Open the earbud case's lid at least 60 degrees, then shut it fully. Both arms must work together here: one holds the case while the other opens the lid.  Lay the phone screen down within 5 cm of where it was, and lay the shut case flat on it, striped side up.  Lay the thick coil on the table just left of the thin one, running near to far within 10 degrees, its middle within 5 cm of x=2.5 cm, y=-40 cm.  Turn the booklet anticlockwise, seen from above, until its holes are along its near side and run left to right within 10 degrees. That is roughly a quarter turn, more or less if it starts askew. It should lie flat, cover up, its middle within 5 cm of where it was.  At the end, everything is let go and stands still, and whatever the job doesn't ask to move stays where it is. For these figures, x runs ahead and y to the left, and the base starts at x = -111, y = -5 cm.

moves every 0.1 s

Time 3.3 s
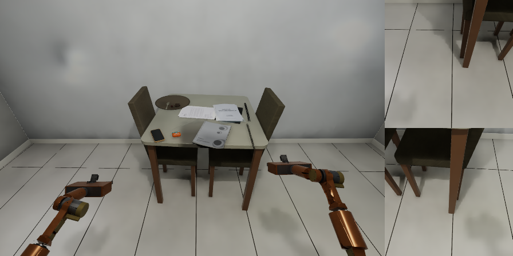C531 R608666422498559581600498503084e615645282 L389678403499558581600501500084e387649260 E500532

R492497488495502501500 L509497489501498500500 B500500503
R487492478491505502500 L515494479501495501500
R485492476491506502500 L518494477501494501500
R485492476490506503500 L517494476501494501500e510501479
R484492475489506503500 L518494474500494501500e503500478
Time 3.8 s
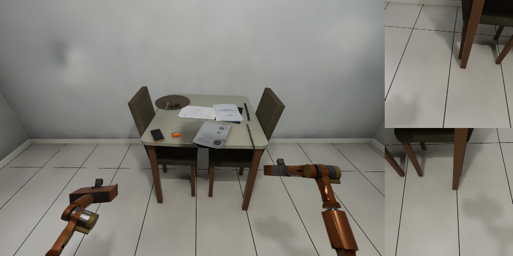C531 R600665409502573568600502495084e606646282 L399674393493556583600500509084e396650251 E500532

R484491477491505503500 L516495476500495502500
R485492477491505503500 L515495477501495501500
R484492475490506502500 L518494475501495501500e510499479
R484492477490505502500e493496510 L516495476501494501500e502498483
R483492477490505503500e496496512 L515495476501495502500
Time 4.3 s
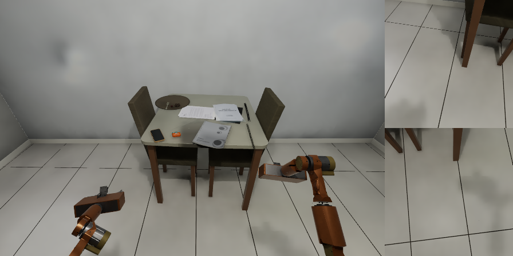C531 R590661394505585552599504485084e597644285 L410670380485554583598500519084e403650240 E500532

R485491476490506503500 L517494475501494502500
R485492477491505502500 L518494476501494501500e508497485
R484492476490505502500 L518494476501495501500e498498488
R483492475489506503500e496494513 L516494475501495502500
R484492478491505503500e501495513 L514494477501494502500
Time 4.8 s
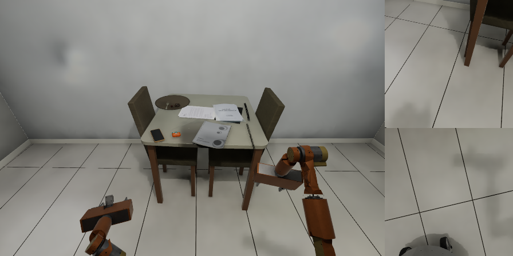C531 R581658379506594533596503474084e591642290 L421667367476553582596499529084e410648231 E500532

R485492477491505502500 L517494476501494501500e496499495
R484492476490505503500 L516494476501495502500e493500498
R485493479491505503500 L514494479501496502500
R492495489495503501500e505497509 L508496488500497501500
R494496491496502501500e510498510 L507497490500497501500e489502509
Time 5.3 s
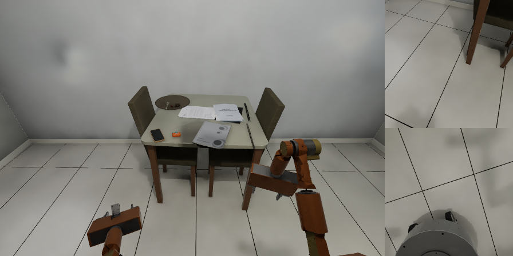C531 R574655368505598520594502467084e588640293 L429664357470552580594499535084e411647227 E500532

R494495490495503502500 L507496489501497501500e485503512
R493496491496503501500 L504496491501498502500
R495496493497502501500 L504497492501498502500
R497497495497502501500e508498508 L502498494501498502500e488503514
R498497497e511498508 L502498495e482504521
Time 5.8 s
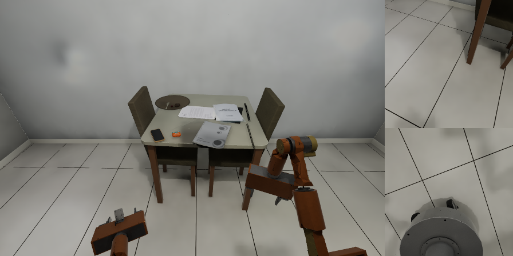C531 R570654362504599511593500462084e588639295 L434663351467551579592499539084e406648231 E500532

R499497498498501501500 L501497498500499501500
R499498498 L499498498
R499497499499501501500 L500498497501498502500e486502518
R499497498e507498506 L500498497e481503524
R499498498499501501500e510499507 L500497499
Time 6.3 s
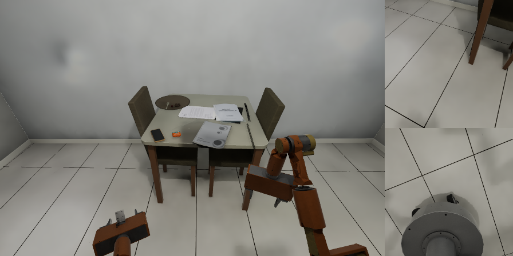C531 R568654359503600508592500461084e589639297 L436662349465551579591499541084e400649238 E500532

L497498500
R502498503 L497499501e495501507
R502498503 L497499502e495501508
R502499503 L496499502
R502499503 L496499501
